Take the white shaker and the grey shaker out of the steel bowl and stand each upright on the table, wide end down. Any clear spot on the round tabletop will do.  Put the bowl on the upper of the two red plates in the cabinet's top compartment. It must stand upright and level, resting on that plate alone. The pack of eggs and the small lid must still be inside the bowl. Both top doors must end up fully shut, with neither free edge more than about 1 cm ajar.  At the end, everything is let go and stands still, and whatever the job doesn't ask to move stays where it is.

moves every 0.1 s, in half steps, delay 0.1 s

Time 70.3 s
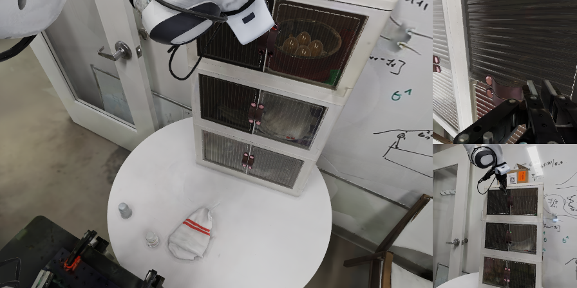C553 R524589409529567569526425561025e427527284

R444484401495496504539
R446488405495496504530
R449492409495496504540
R451492412495496504532
R458496428497496505523
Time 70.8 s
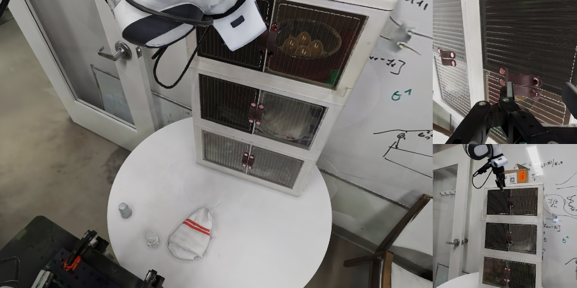C553 R519586398530567568526426562070e418525278

R464500444498496503514
R470504457498496503505
R475508465498496503500
R477508469500496504500
R479506470500496504500
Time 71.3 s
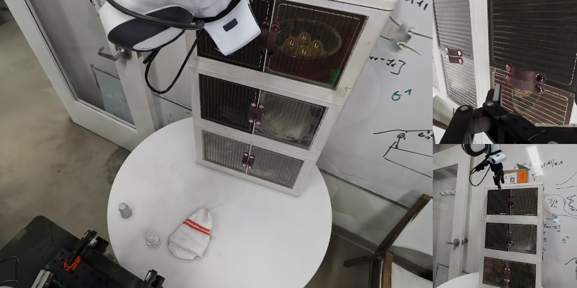C553 R518586395529568567526426563080e414524275

R482502472
R487498480
R493498489
R497500498
hold
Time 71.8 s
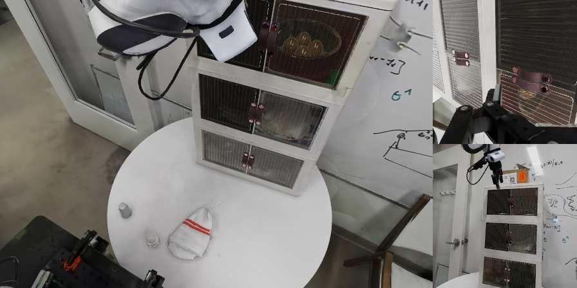C553 R515586392527568568526427563080e411524273

R504504505
R504502505
R506502506
R506500506
R506500506
R506500506
R506500506
R506498506
R504498505
R504496505
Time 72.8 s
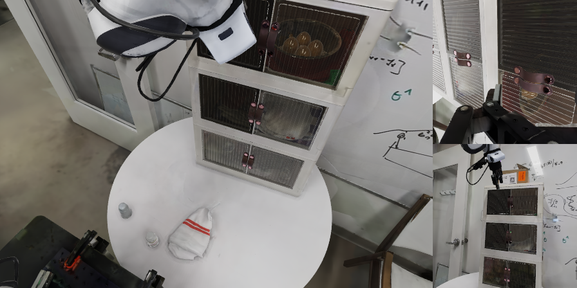C553 R515587392527569568526427563080e411524273

R502496504
R503498502
hold
hold
hold
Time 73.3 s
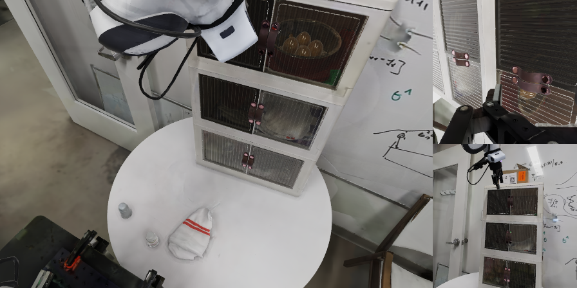C553 R515586392527568568526427563080e412524273

hold
hold
hold
hold
hold
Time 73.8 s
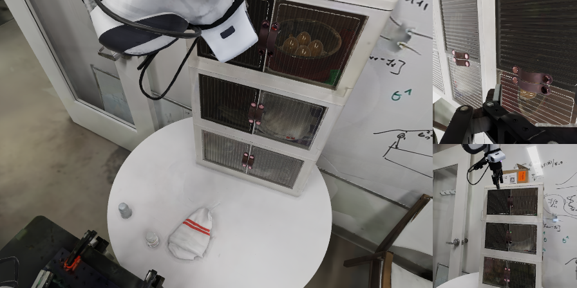C553 R515586392527568568526427563080e412524273

hold
hold
hold
hold
hold
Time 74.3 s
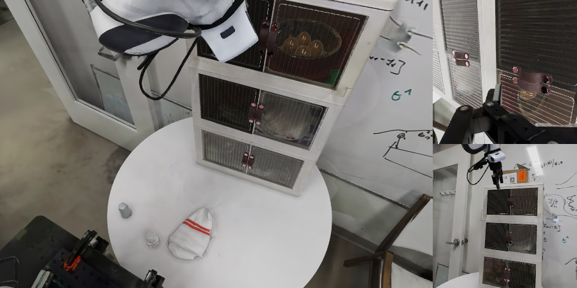C553 R515586392527568568526427563080e412524273

done
